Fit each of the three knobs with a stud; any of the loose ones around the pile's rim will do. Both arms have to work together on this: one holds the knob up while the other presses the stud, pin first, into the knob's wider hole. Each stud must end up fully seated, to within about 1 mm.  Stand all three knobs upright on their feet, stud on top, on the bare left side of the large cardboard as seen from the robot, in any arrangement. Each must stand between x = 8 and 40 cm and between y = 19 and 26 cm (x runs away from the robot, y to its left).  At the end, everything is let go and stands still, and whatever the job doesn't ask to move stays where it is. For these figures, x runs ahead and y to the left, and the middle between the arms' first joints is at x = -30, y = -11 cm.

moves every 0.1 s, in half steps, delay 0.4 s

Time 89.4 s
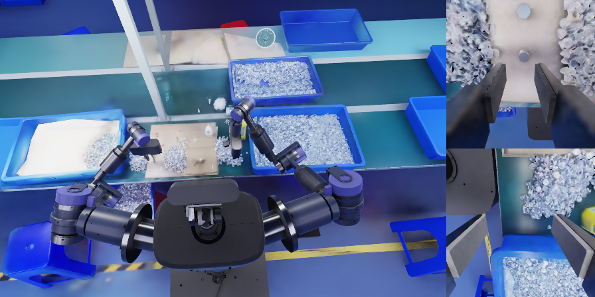C561 R510782395499600499493501600061e565765369 L395806400499600499600501505027e347771345

L495464502
L497486501
L499496502
hold
hold
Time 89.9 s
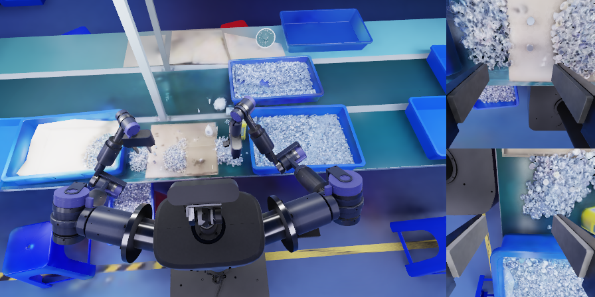C561 R510782395499600499493501600061e565765369 L391788400500600499600500505060e350768352

hold
hold
hold
hold
hold
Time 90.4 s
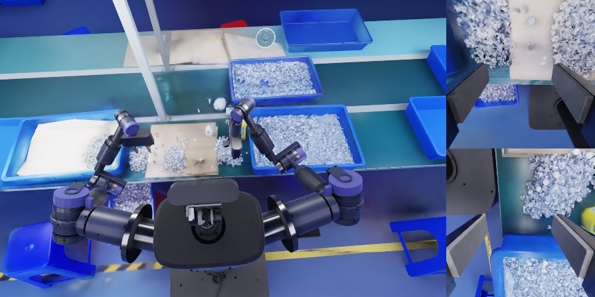C561 R510782395499600499493501600061e565765369 L391788401500600499600500505060e350767353

hold
hold
hold
hold
hold
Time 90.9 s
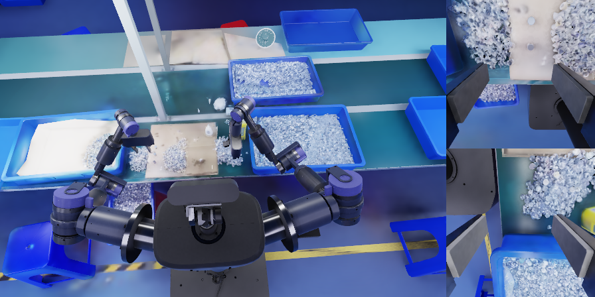C561 R510782395499600499493501600061e565765369 L391788401500600499600500505060e350767353

done
